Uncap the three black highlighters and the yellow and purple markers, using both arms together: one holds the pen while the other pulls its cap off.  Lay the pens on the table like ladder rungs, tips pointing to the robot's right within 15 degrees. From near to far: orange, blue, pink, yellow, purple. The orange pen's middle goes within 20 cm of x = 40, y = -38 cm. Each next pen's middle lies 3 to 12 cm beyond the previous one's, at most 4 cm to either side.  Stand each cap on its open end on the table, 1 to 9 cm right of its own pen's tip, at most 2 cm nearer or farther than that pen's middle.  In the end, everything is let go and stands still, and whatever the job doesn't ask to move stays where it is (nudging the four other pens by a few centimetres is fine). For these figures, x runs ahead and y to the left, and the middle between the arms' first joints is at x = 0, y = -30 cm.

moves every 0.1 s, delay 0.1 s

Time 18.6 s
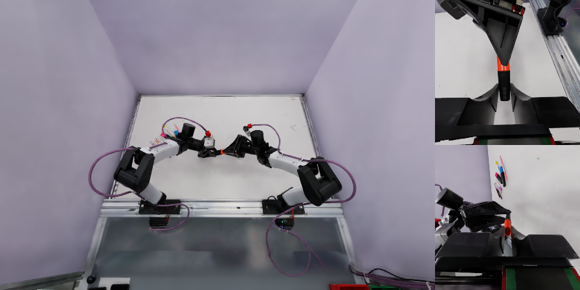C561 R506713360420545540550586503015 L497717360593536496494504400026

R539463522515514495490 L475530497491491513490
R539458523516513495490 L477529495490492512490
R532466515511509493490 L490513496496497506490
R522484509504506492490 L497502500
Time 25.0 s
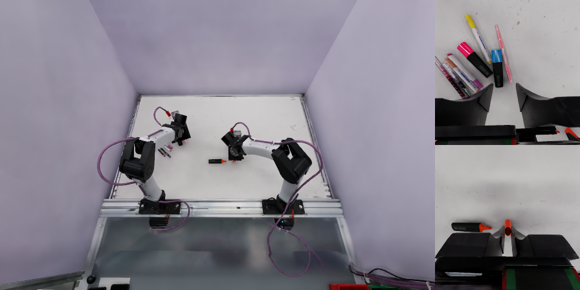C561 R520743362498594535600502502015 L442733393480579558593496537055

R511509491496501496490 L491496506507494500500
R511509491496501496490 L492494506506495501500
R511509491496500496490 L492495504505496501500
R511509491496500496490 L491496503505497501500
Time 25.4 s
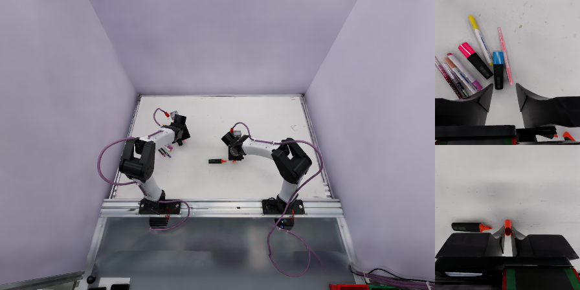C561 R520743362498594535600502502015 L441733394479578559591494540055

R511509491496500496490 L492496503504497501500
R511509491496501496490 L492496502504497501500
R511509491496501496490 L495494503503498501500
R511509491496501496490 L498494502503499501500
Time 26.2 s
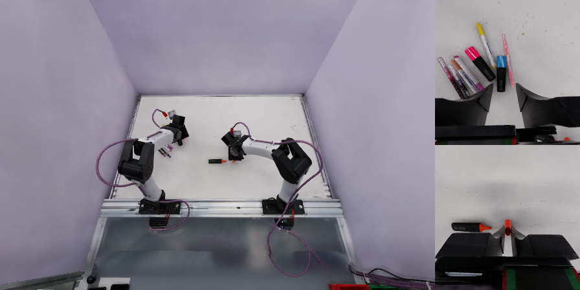C561 R520743362498594535600502502015 L439732395476575562590493543055

R511509491496501496490 L501502499
R511509491496501496490 L501502499
R511509491496501496490 L501502499
R511509491496501496490 L501501499
R511509491496500496490 L501501499
R511509491496500496490 L501501499
R511509491496500496490
R511509490496501496490 L501501499
R511509491496501496490 L501501499
R511509491496501496490
R511509491496500496490
R511509491496500496490 L498503497499501500484
R511509491496500496490 L497505496498502500484
R511509491496501496490 L496507494497503500488
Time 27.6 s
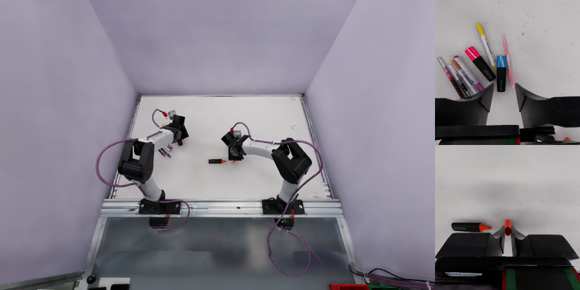C561 R520743362498594535600502502015 L439732395476575562590493543046

R511509491496501496490 L497506495498504500500
R511509491496501496490 L498507496498503500500
R511509491496500496490 L499508497498503500500
R511509491496500496490 L500508499498503499500
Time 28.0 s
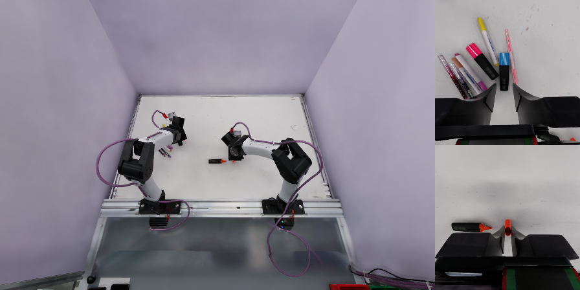C561 R520743362498594535600502502015 L438734393476576560591496542039

R511509491496500496490 L501510499497502499500
R511509491496501496490 L501513499497502499500
R511509491496501496490 L500513499496502499500
R511509491496501496490 L500515498496502500500
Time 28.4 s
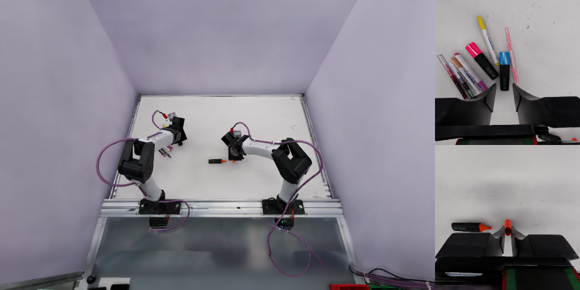C561 R520743362498594535600502502015 L438735393476577559591497542039

R511509490496500496490 L500514498496502500500
R511509491496500496490 L500515498496502500500
R511509491496500496490 L500516498496502500500
R511509491496501496490 L500515498496501499500
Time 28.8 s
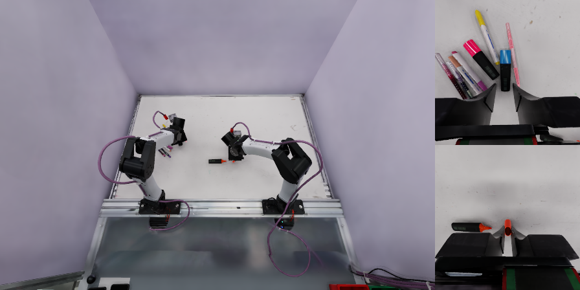C561 R520743362498593535600502502015 L437737392475578557591499541039

R511509491496501496490 L500514498496501499500
R511509491496501496490 L501514498496501499500
R511509491496500496490 L501513498497501499500
R511509491496500496490 L500514498496501499500
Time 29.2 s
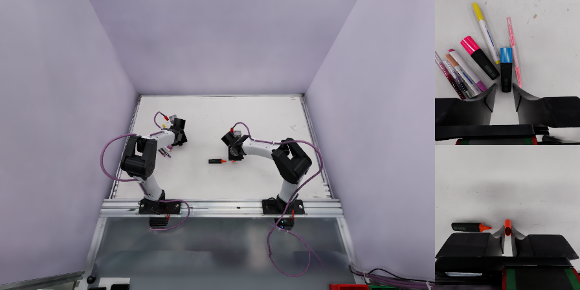C561 R520743362498593535600502502015 L437740391475580555591500541039

R511509491496501496490 L500514498496501499500
R511509491496501496490 L500514498496501499500
R511509491496501496490 L500514498496501499500
R511509491496500496490 L500500500500500500500
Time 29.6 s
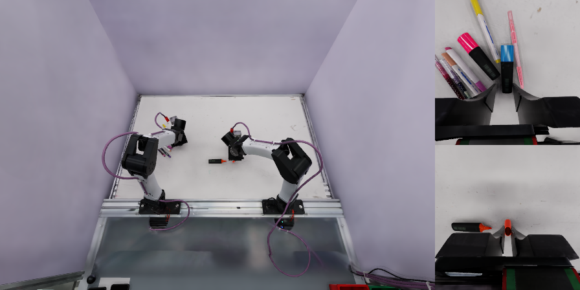C561 R520743362498593535600502502015 L437742391474581553591502541039

R511509490496500496490
R511509491496500496490 L500499500
R511509491496501496490
R506504495496501496490 L501501501500501499476
R500499499496501496490 L502502502500502498476
R501498499496500496540 L502503502500502498482
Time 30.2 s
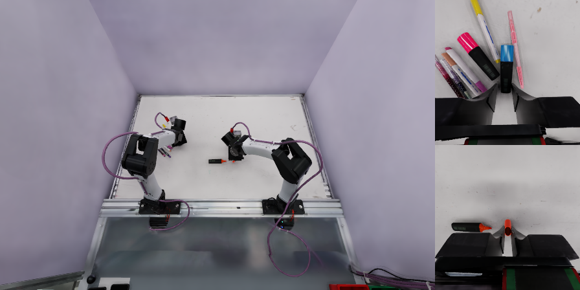C561 R520743362498594535600501502015 L437742391474581553591502541029

R501498499497500496540 L502504502500502498491
R501496499498501498536 L502491502500502498491
R500491500 L502479502500502498491
R498478502 L506463500496506494490
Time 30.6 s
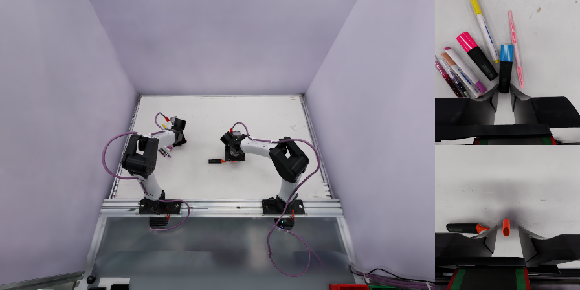C561 R521744361502595532600498502054 L437742390474581553591502541026

R497466503500501502500 L510447501493511490490
R496457504501501510500 L516445501492515485490
R496452503502501518500 L520454495489519482490
R496453501502501526500 L526474484486522481490
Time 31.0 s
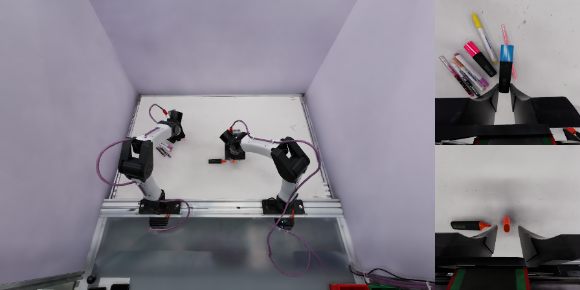C561 R520739361500595532600499502054 L439729393484584552594496535026

R497460500501501529500 L531486480484524480490
R494471501500499530500 L537492480487525478490
R488477504500498531500 L540495483488525477490
R483477508501497533500 L543499484490524476490
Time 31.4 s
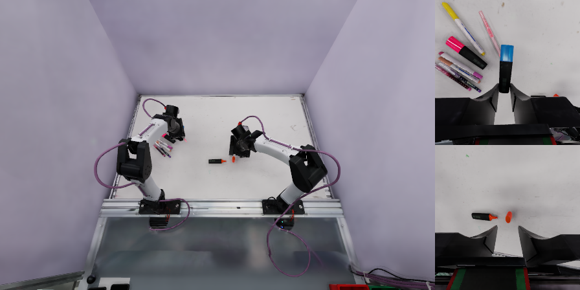C561 R521729362480592534597522497054 L446724389507590542597484519026

R480474512503496534500 L544501485491524476490
R478472515504496535500 L545501486493523474490
R476470517504496536500 L546499487495523473490
R476470518504496536500 L548498487497523472490
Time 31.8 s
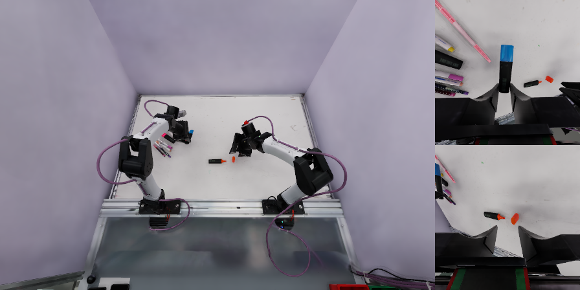C561 R519728364458585533589546496054 L455726384531590531594467503025

R476469519504496537500 L549498487498523471490
R476469519504496537500 L549498487500523470490
R477470519503495537500 L549500485500523470490
R478472518503495536500 L550501482500523469490
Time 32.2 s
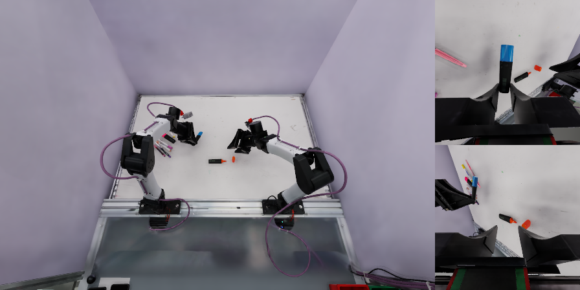C561 R515724370436569535572569495054 L466727382554582521584447489025

R479471518503495536500 L550500483501522468490
R483472512504495528500 L549498483503521467490
R487472508505495520500 L548496483504520466490
R491474503505495513500 L537493488522529474490
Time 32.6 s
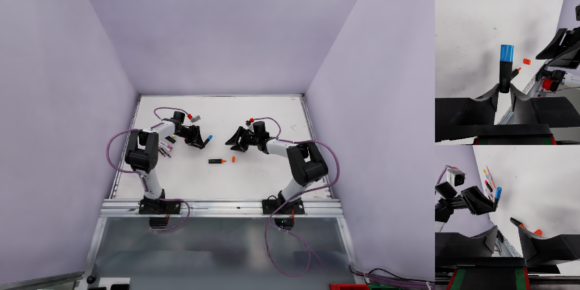C561 R511722374421552534553585493054 L477730378573567511568430477025

R495478502505495510500 L526491492541538481490
R497483500503496507500 L516489496558544487490
R498485500503496506500 L511489497567547490490
R499488500502497505500 L509486498571549492490
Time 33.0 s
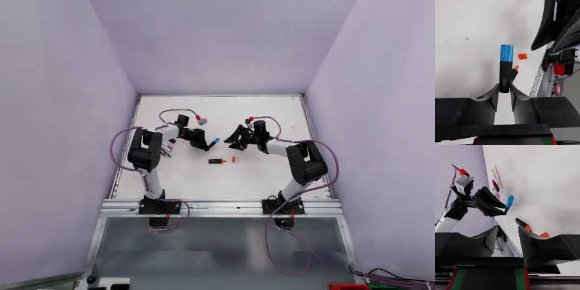C561 R509719375418545534547588497054 L483731375583556505547436439025

R499491500502498503500 L509483500574550492490
R493497500 L510485501556538492490
R487502500 L509488499536526493490
R482506500 L509489499519516493490
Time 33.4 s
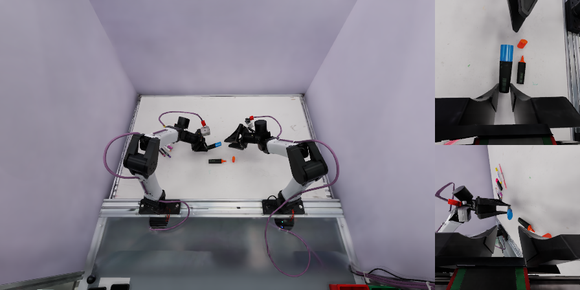C561 R509717375415542533544590499054 L484729375585553504514484402025

R480510500 L509489498510510493490
R481512501 L509490496506508493490
R485510504 L509489495503506493490
R490507506501503498500 L509490494502505494490
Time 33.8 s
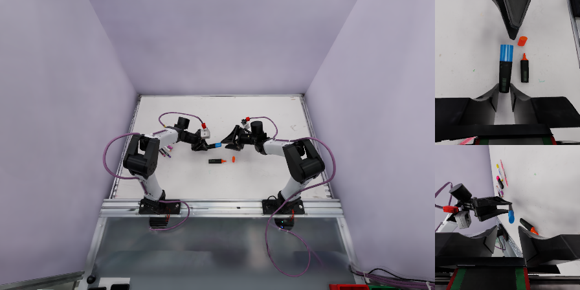C561 R504718374414541531543590499054 L484729376586552503507495400025

R491505506501503498500 L507491494500504495490
R490505506501503498500 L505494495499502496490
R488506505501502498500 L503497497
R487507505 L501499499
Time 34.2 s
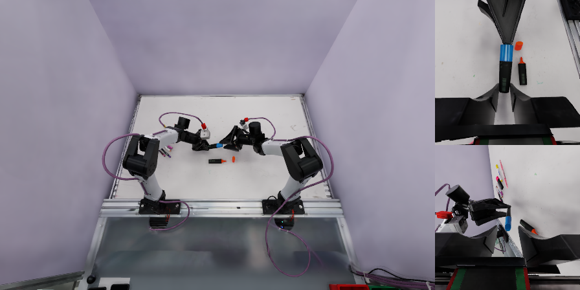C561 R502720374414541531543590499054 L486726374588547501502497400025

R490505506501502498500
R492502507502503498500
R494499508503503499500
R495499508503502499500
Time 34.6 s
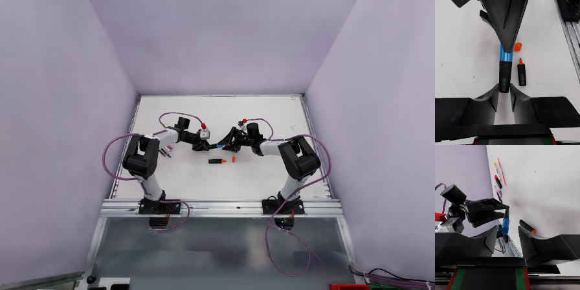C561 R501721373415542531543590498054 L486726374589546500502497400025

R495499507502502499500
R496500506
R496500505
R497500504
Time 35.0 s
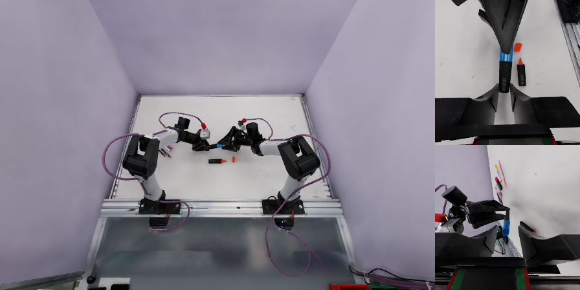C561 R500721374415542532544590499054 L486726374589546500502496400025

R499500503
hold
hold
hold
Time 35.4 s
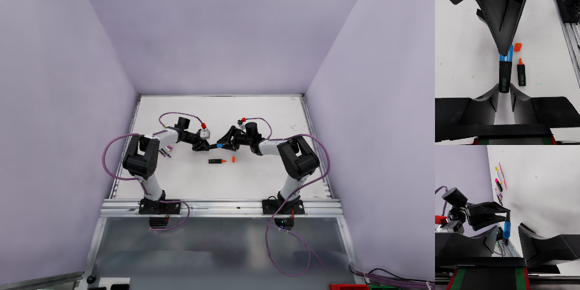C561 R499721375416542534544590499054 L486726374589546500502496400025

hold
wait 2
R500501499500500500460
R500501499500500500460
R500501499500500500460
